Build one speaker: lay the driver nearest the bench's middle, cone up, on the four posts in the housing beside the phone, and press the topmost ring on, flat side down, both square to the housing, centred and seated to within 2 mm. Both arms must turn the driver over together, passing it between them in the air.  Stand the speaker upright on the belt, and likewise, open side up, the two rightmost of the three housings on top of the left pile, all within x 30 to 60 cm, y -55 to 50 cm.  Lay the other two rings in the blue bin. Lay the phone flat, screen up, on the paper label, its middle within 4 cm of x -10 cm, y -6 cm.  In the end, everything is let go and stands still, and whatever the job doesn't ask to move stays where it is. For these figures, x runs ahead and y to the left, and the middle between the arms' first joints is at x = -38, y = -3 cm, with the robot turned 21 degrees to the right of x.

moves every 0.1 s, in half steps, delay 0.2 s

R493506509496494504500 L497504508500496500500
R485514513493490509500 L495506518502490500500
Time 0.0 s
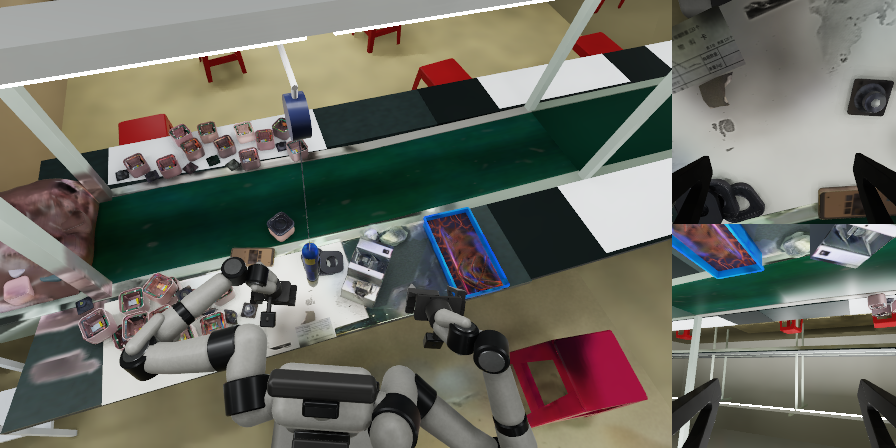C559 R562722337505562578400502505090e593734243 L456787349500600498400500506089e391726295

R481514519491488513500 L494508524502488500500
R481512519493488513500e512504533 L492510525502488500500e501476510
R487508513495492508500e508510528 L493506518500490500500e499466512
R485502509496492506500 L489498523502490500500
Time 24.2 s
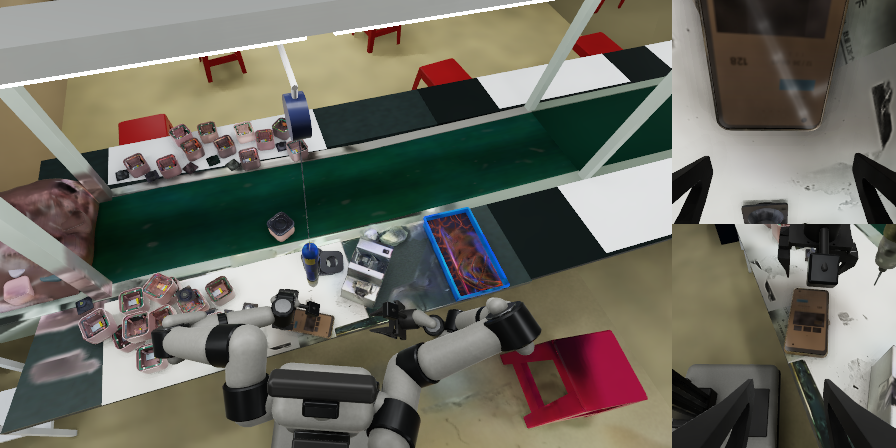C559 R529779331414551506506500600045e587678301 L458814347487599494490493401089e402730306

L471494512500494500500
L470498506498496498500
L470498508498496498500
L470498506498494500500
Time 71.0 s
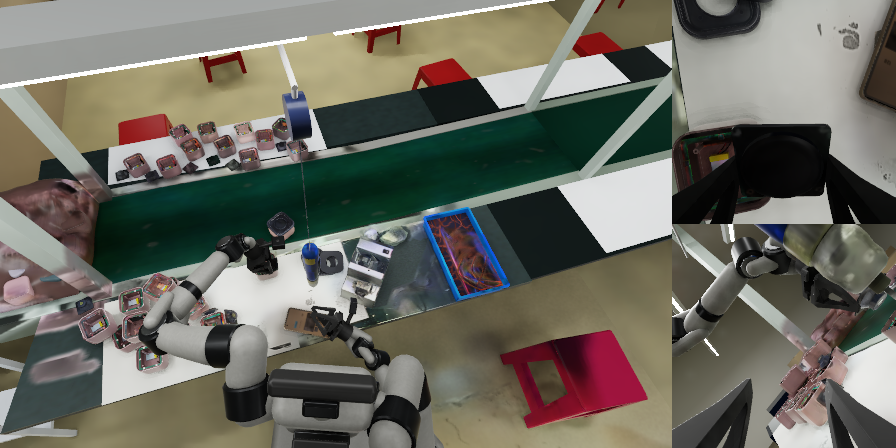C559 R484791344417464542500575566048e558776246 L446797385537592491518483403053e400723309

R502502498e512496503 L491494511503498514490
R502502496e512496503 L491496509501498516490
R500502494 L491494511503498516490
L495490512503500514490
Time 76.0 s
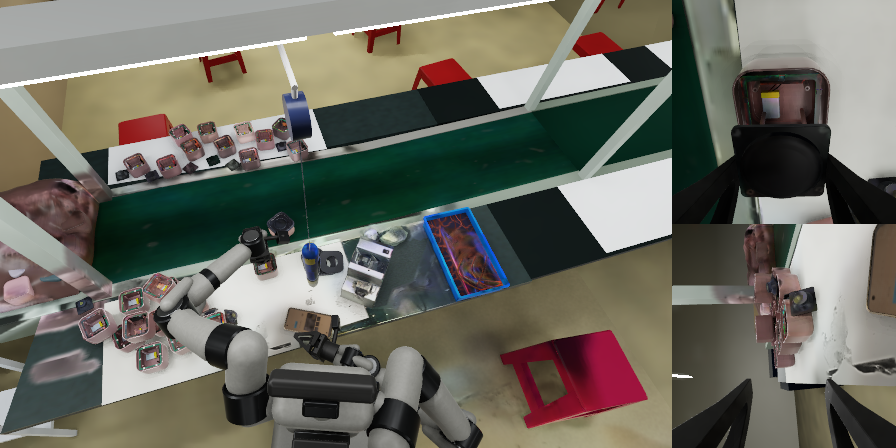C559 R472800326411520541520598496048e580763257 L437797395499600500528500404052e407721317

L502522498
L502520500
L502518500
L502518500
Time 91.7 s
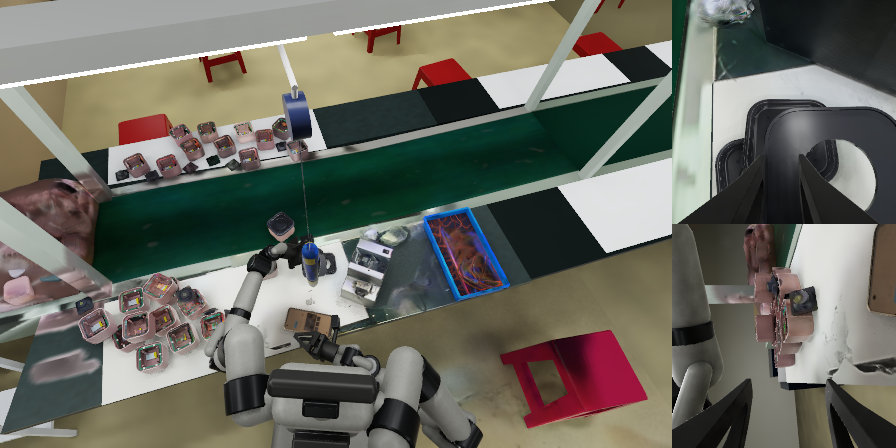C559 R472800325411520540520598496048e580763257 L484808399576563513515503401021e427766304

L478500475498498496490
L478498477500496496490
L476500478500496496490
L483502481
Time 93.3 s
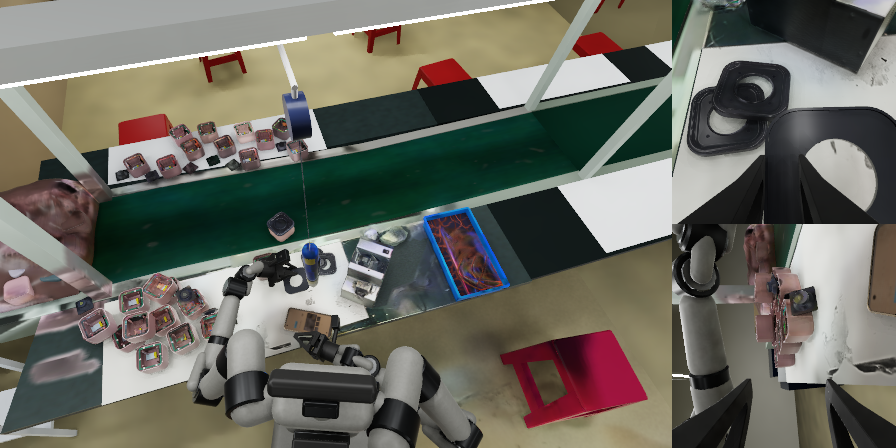C559 R472800325411520540520598496048e580763257 L468806384581556519523500403021e418770284

L484502473498496498490
L484502471
L486502471498498498490
L488502477
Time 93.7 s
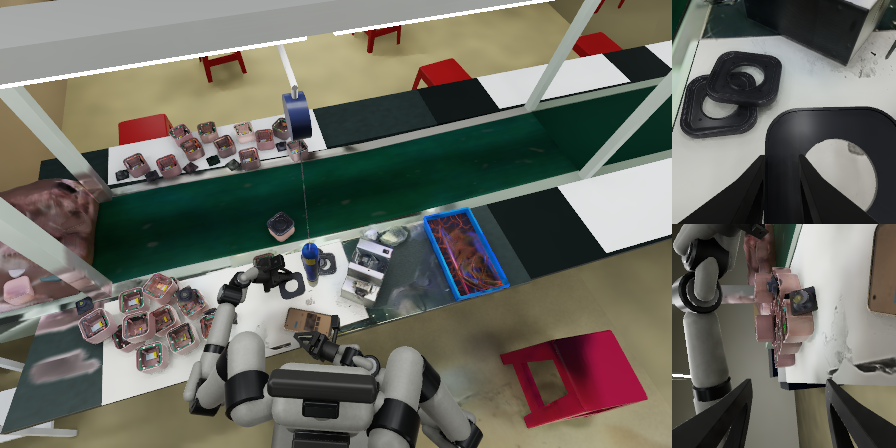C559 R472800325411520540520598496048e580763257 L464806379581555521525499403021e417771278

L490502477498498498490
L490500475498498498490
L486502471496496498490
L488504469
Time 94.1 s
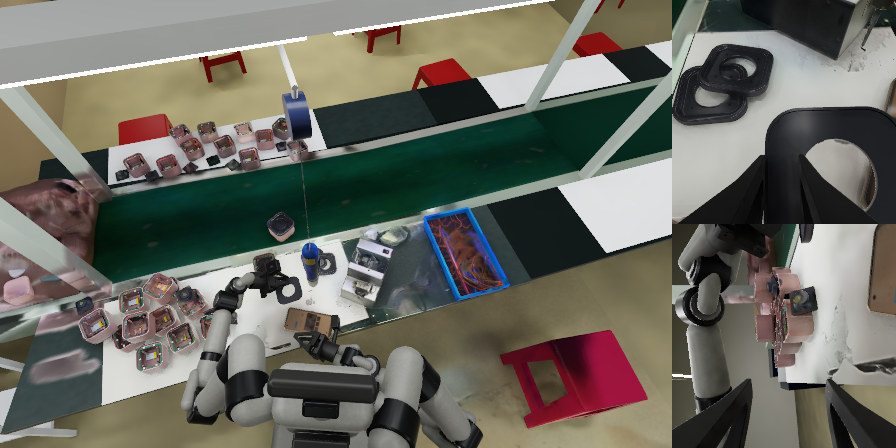C559 R472800325411520540520598496048e580763257 L461806375581555522527498404021e416771273

L488504469496498498490
L488504471
L490502471498498498490
L492502476
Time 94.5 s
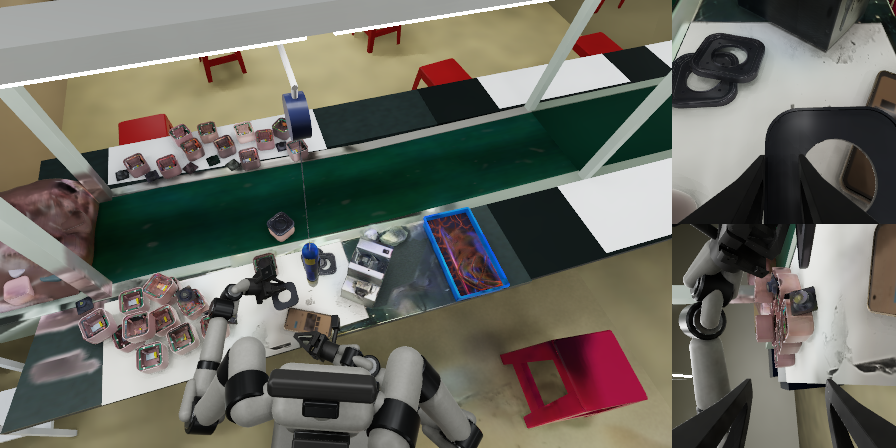C559 R472800325411520540520598496048e580763257 L458807370580555523529496405021e416771267

L495502478498498498490
L493500478
L495498480
L497500480498500500490
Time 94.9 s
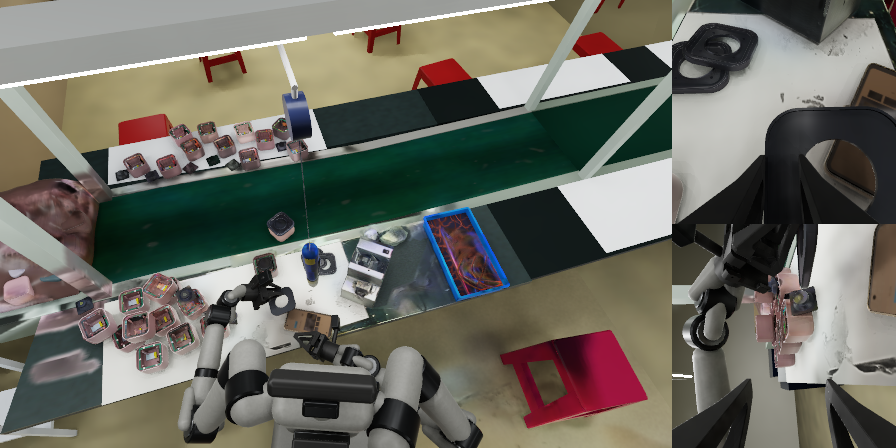C559 R472800325411520540520598496048e580763257 L455807365580555524532495405021e417771262

L497500482
L497500484498498498490
L497502486
L497500488
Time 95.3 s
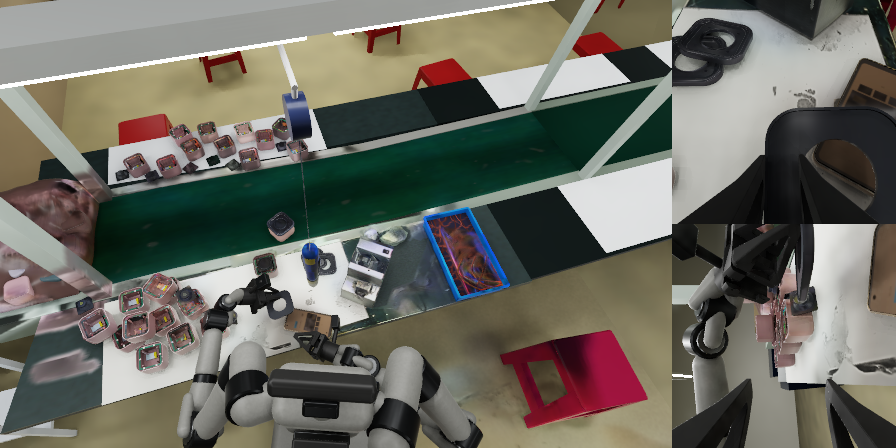C559 R472800325411520540520598496048e580763257 L454807362580555524532494406021e417771259

L499498488
L499498490
L499498490498500500490
L497498490
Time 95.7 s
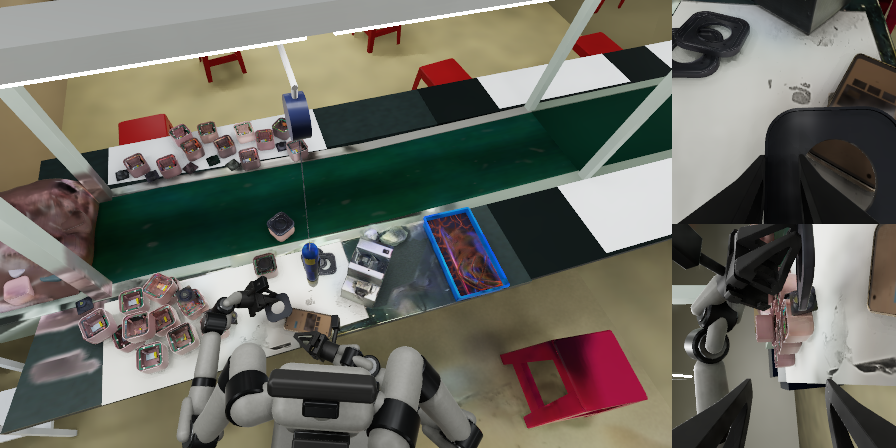C559 R472800325411520540520598496048e580763257 L453808360580556524533493406021e417770257

L499498490
L499500488
L499498488500498498490
L499498490
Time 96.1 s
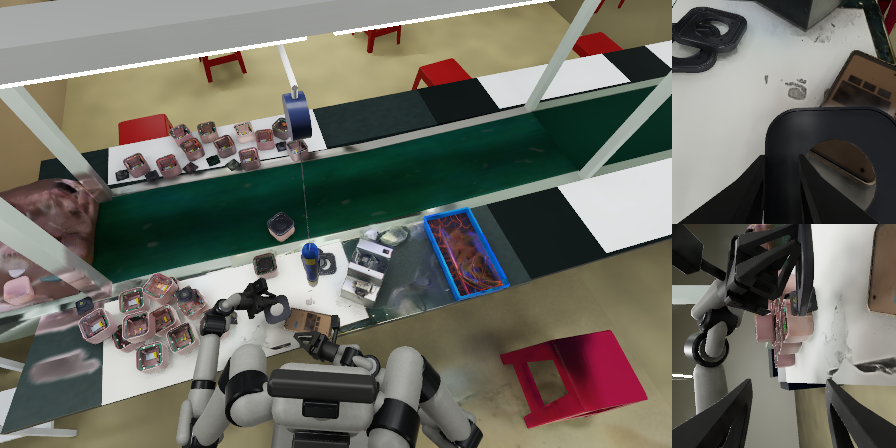C559 R472800325411520540520598496048e580763257 L452808358579556524534492406021e418770255

L499500490e493494490
L499498492e491492493
L498500496
L500498500
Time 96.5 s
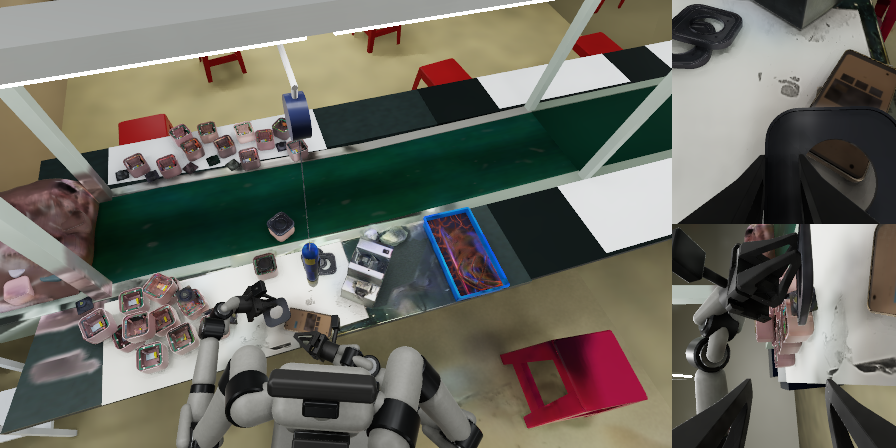C559 R472800325411520540520598496048e580763257 L452808356580556524534491406021e418770253

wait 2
L502496504
L502496504
L502498502
hold
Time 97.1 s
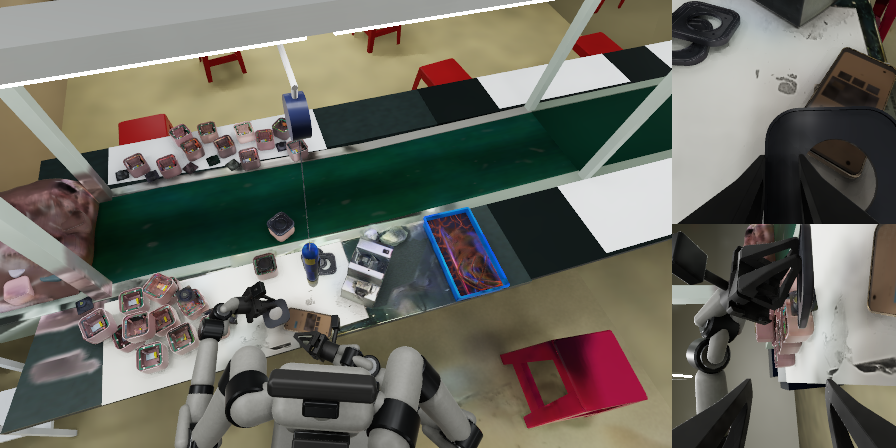C559 R472800325411520540520598496048e580763257 L451808356580556524534491407021e417769253

hold
hold
R493508522
R485518545
R480522561
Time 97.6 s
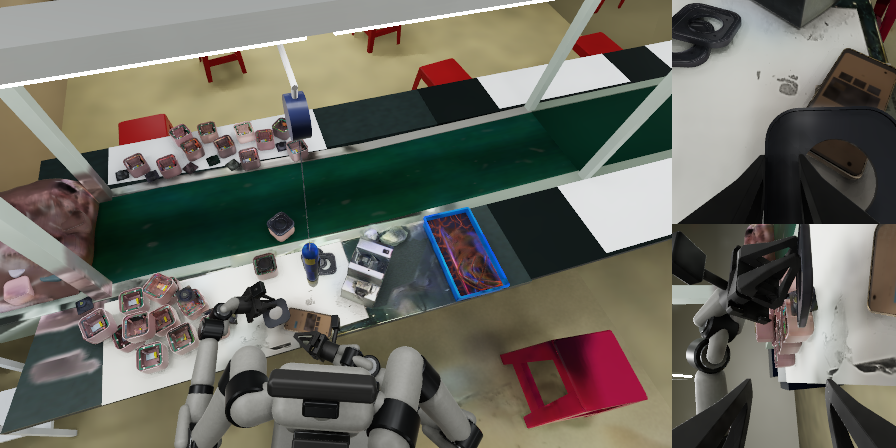C559 R472800326411520540520598496048e580764258 L451808356580556524534491406021e417769253

R482518561
R489510543
R486508531
R484512527502500500500
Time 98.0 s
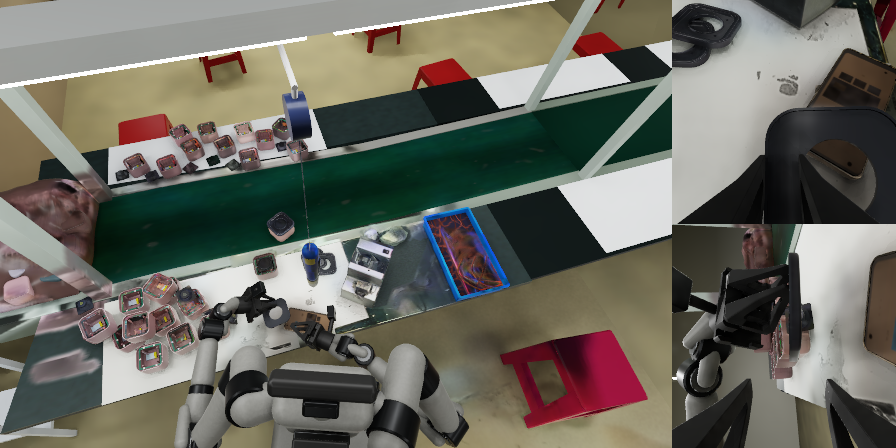C559 R468803336410519540519598497048e573769263 L452808356580556524534491406021e417769253

R484512529
R489506519e491504523
R487504513e493502518
R485502509
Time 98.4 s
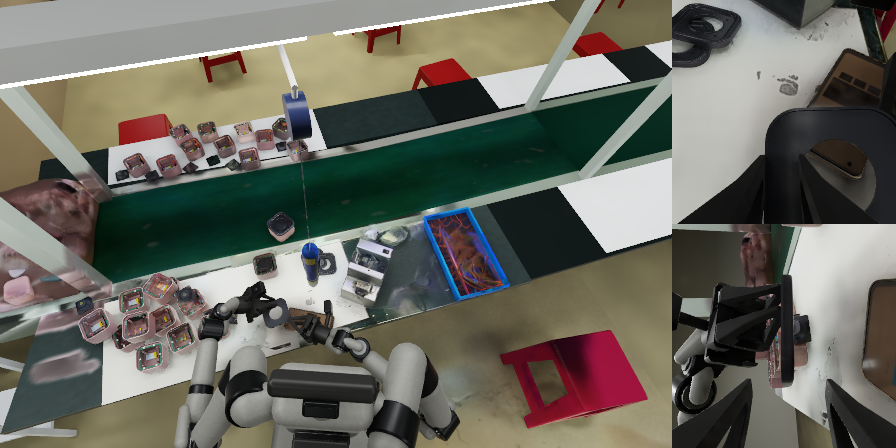C559 R466806341411520540520598497048e570771267 L451808356580556524534491406021e417769253

R485502511
R487500509
R486502507
R486504507
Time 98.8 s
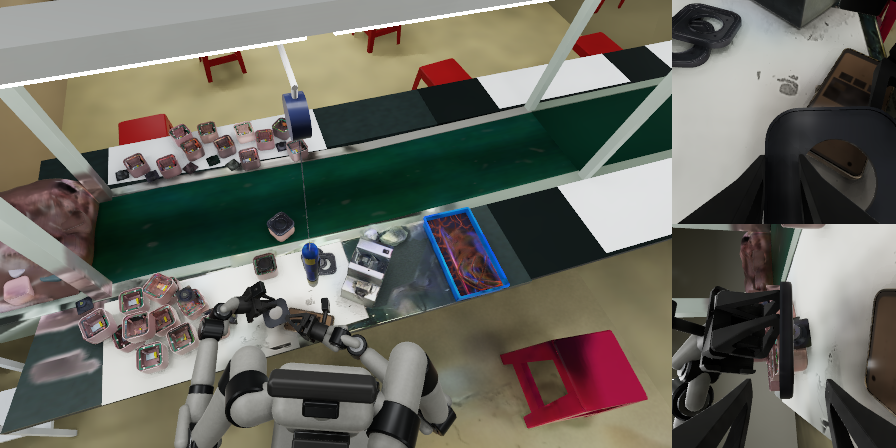C559 R463806342410519540519598497048e568772269 L451808356580556524534491406021e417769253

R486504507
R492504505
R496502500
R500504500500500498460
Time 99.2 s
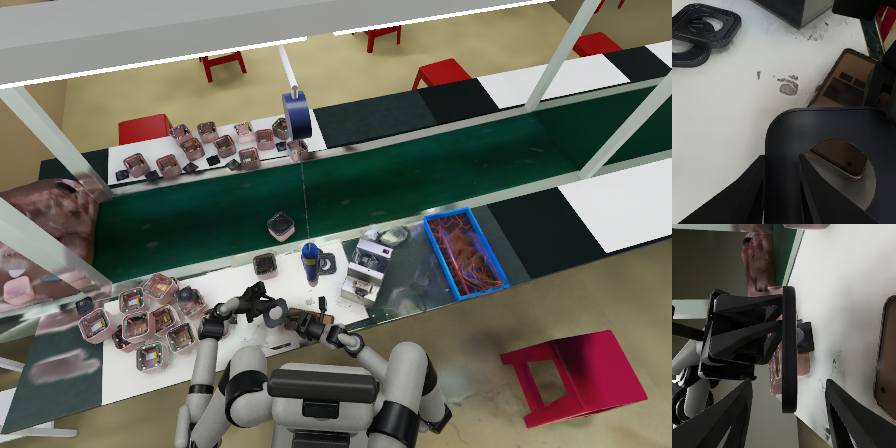C559 R461806343410518540519598497048e566773270 L452808356580556524534492406021e417769253

R500504500500500498460
R498504498500500498466
R500504498500500498487
R498502498500500500492
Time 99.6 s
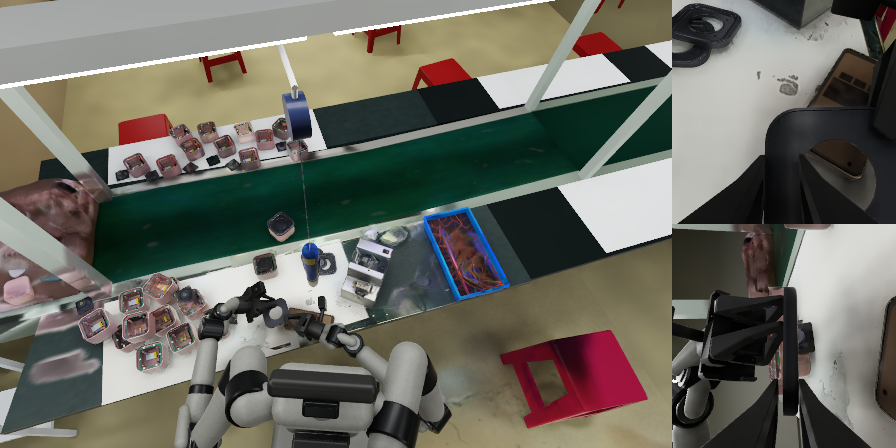C559 R461806343410518540519598497011e566773270 L452808356580556524534492406021e417769253

R498502498500500500492
R498502498500500500492
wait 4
L500498500498500500522
L500498500498500500522
L502498500500500500517
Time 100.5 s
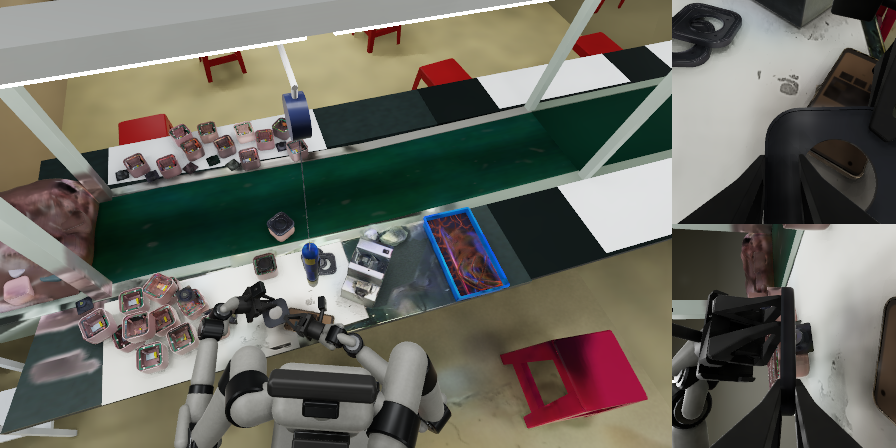C559 R461807343410519540520598498008e566773270 L451808356579556524534492406023e417769253

R502496506
R502496506
R502496502
hold
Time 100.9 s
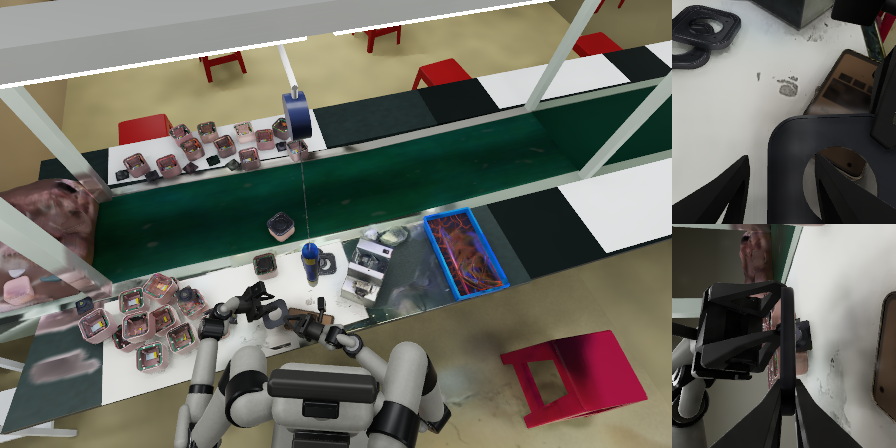C559 R460807343410519540520598497008e566773270 L452808356580556524534492406041e417769253

L494490500
L490478501
L488470501
L490472499
L490474497
L492482497
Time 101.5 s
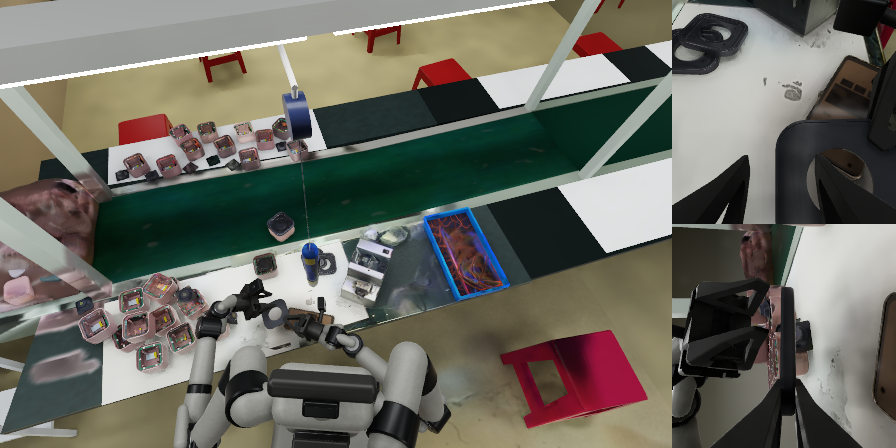C559 R460807343410519540520598498008e566773270 L450803357579556525535493407041e417769253

L492480499
L490478499
L488472501e482488505
L490472501e480486505
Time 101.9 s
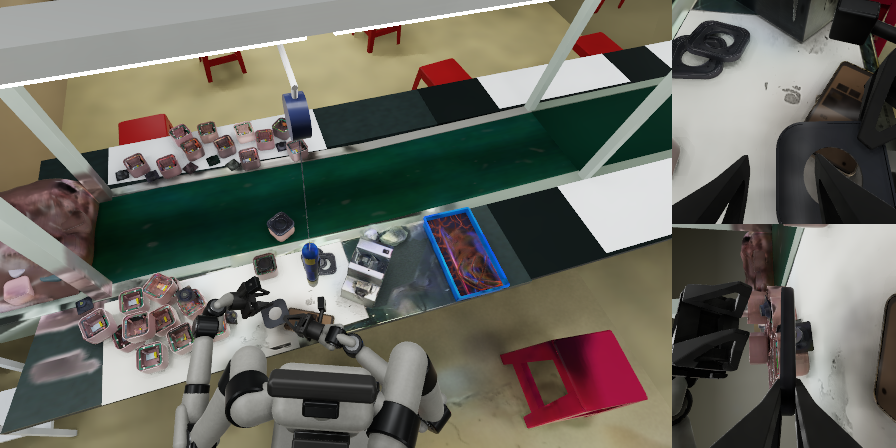C559 R460807343410519540519598498008e566773270 L448799357579556525535492407041e416768253

Re505496510 L488472503
Re507494512 L488474503
L494482500
R500506498523494486492 L501496510492504507500
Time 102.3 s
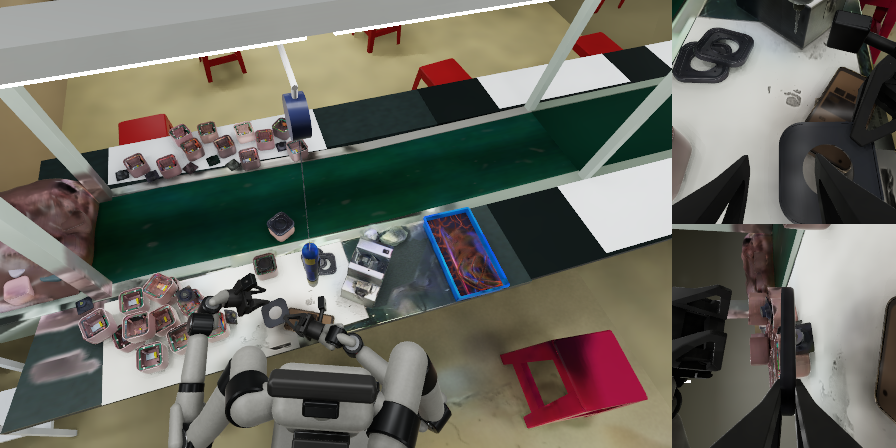C559 R461806344410519541519598498008e566773270 L446794357579556525535492407041e413766253

R500506498549488477492 L507508520487506513500e453470543
R500500500560486474492 L510510525487510515500e444460558
R502500502541492481492 L501510520491506513500
R500498498555488476492 L499512520487504517500
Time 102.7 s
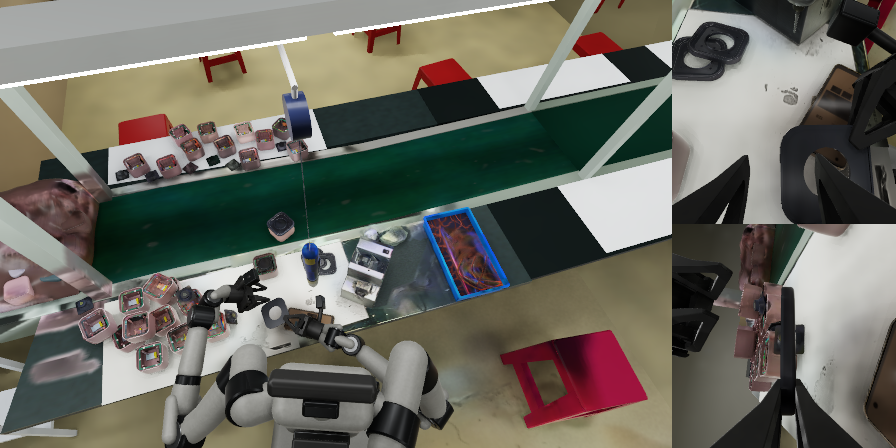C559 R460806344411520540529594520008e568771272 L447793359577561519532488406041e409764258

R498496498578482467492 L504516524484504523500
R500498498558486474492 L499508520489504519500
R502500500562486472492 L493502520491504523482
R500498498586482462492 L493510516486504529483
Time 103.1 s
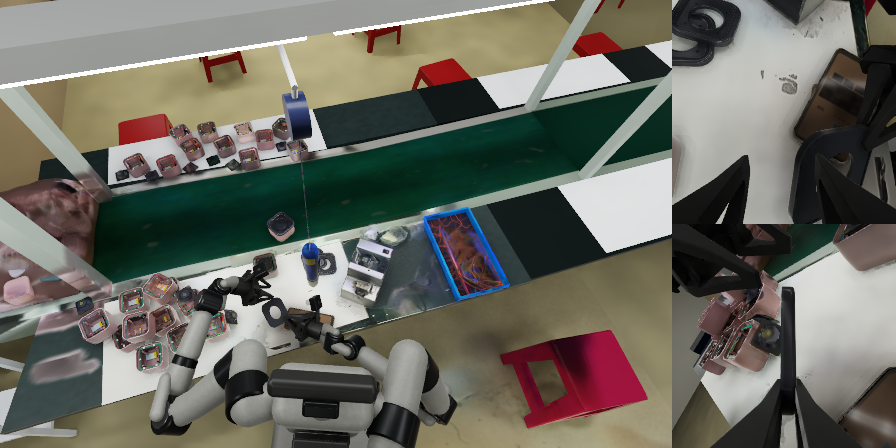C559 R461806344411520541542570558008e570769275 L450796362571570509530482406041e401757268

R498500494597476457492 L495508510484506533490
R500502498595478458492 L485496513490504535500
R502500502597480455492 L488492501494504536500
R500498500597480455492 L493486492496506536500e479430549
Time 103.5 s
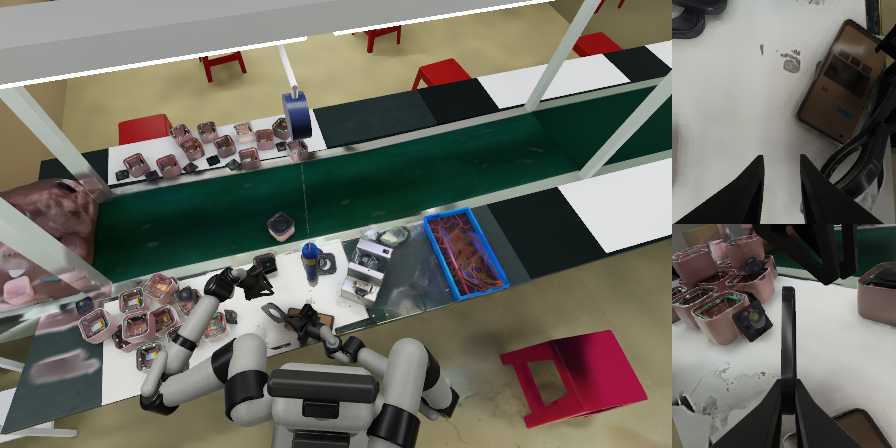C559 R460806343411519541543512589008e571767279 L449798363557582499531477408023e396748279

R498494500586480462492 L493484490500506530500e483436539
R498492502572482469492 L487484493502502526500
R496494500562484474492e499498510 L487488491501502522500
R496496498537490485492e498504496 L495494492501502514500
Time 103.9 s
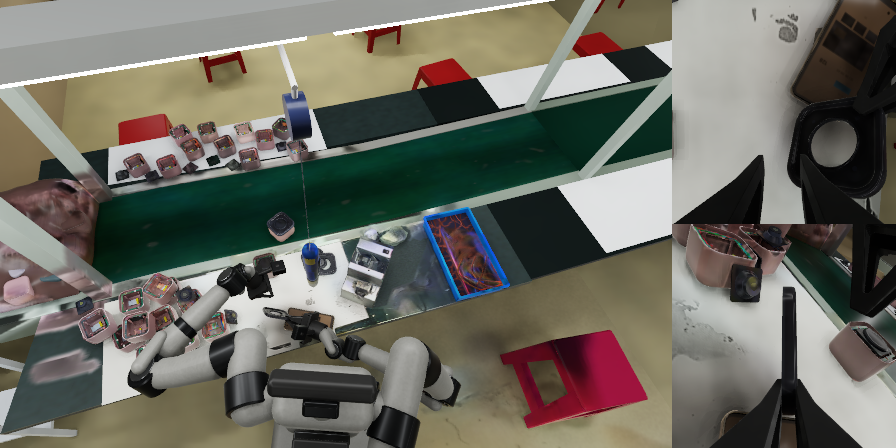C559 R461807344411520542522440577008e572764284 L448796360535593494533482407023e392736288

R498496500537492485492 L494496496503502512500
R495496492549488481492 L496502494503500514500
R496496494555486476492 L497502490503502514500e497472514
R498498500543490481492e498502498 L496498494503502510500e497470512
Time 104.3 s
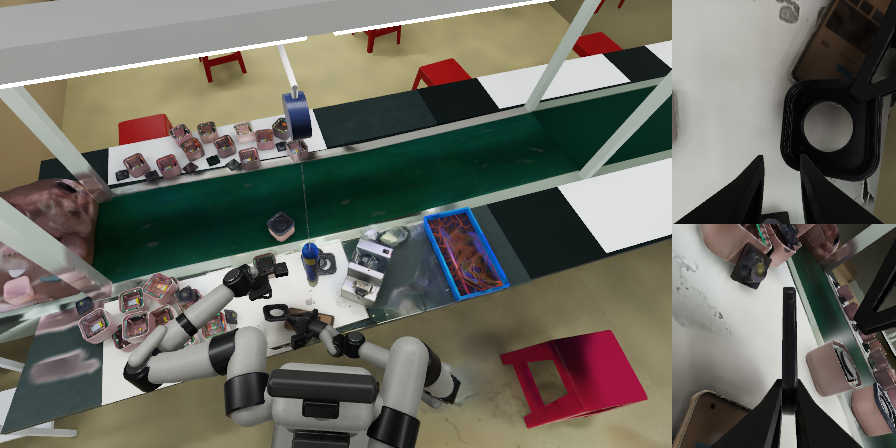C559 R461807344411519541509419558008e572764285 L447796358528596494533485407023e391733290

R498498502529494488492e497508490 L494498500502500506500
R498500498519496491492 L496506502
R493500490517494491492 L500512498
R493496492520492493492 L498510500500500504500e501488508
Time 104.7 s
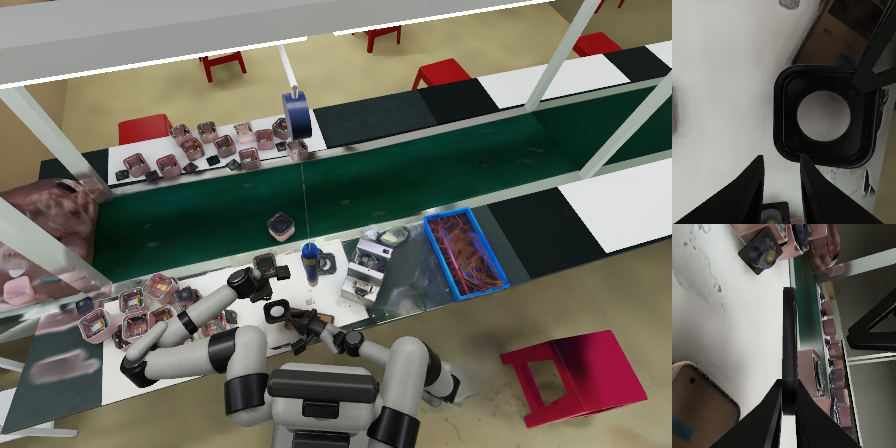C559 R462807345411519542495406533008e572764286 L447797357522597495533488406023e391729292

R496498494520494493492e497506492 L498512500e501484510
R496496498520494493492e497508488 L496508506
R498498498517496491492 L495506508
R493500488517492491492 L496512500502498502500
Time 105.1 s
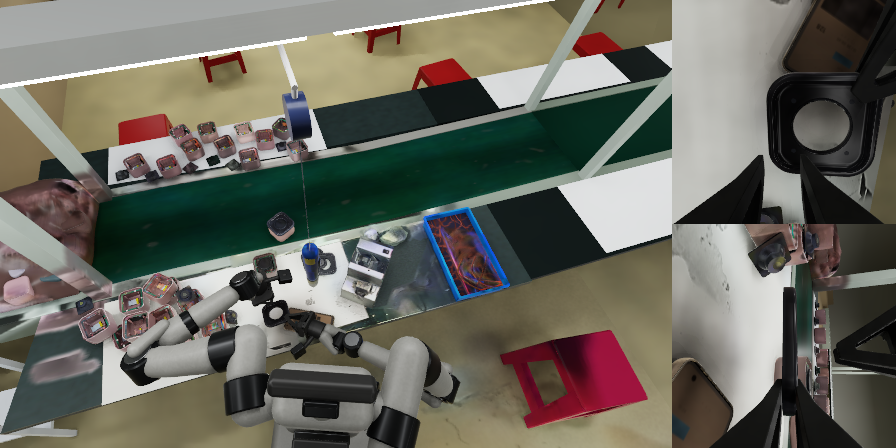C559 R461807344411519542489403520008e572764285 L447799356521598494533487406023e391728293

R495500492519494491492 L498514500
R497502492519494491492 L500514498e503486510
R498500496514496493492 L500512498e501480512
R500500498506498498492e497506492 L496500506
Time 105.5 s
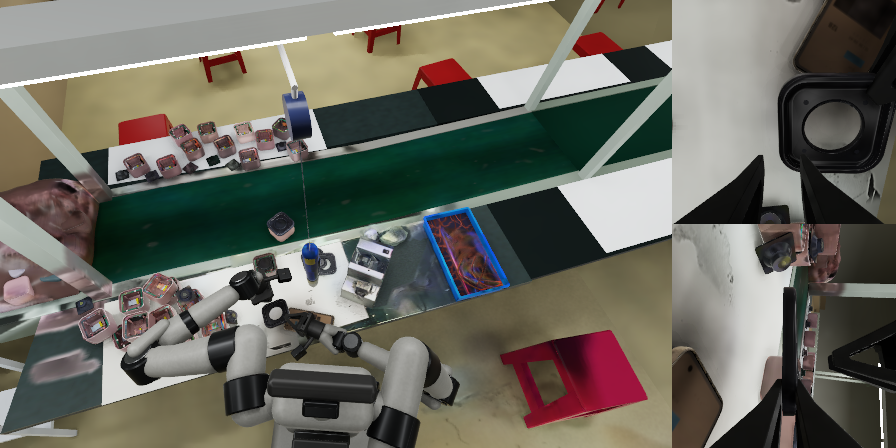C559 R461807343411519541482402507008e572765284 L447800356520598496534489407023e391728293

Re497508490 L493494515
L494498506
R495500490 L496500504
R495500492 L496502504
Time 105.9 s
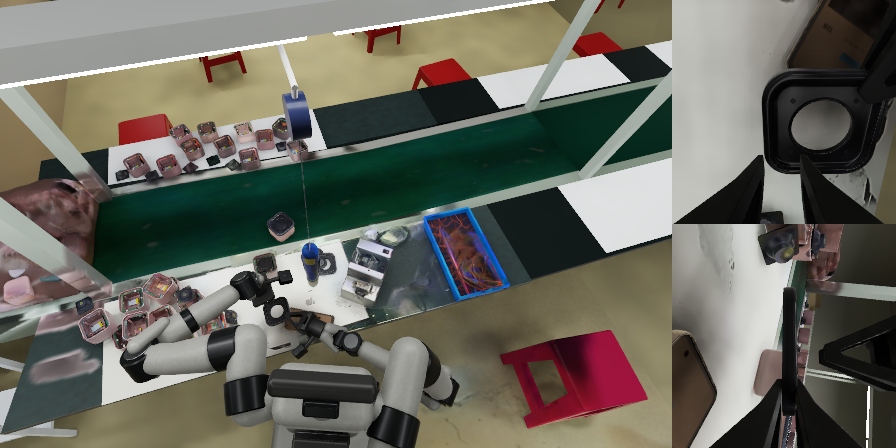C559 R462806345412519543481402502008e572765284 L448801356521598495534488407023e392726294

R496498494 L496502502
R498500496 L498500504
hold
hold
